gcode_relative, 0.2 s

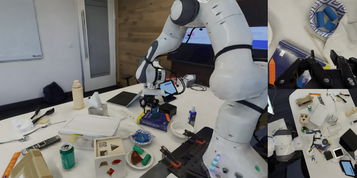R 522 -150 155, -7 13 -99, 62 78 5, 44. Camera -98 565 661, 69 -64 -34, -67 -74 2

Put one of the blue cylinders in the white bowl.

G91 G1 X-6.9 Y18.9 Z-10.4 A0.9 B0.8 C7.6 S43.7
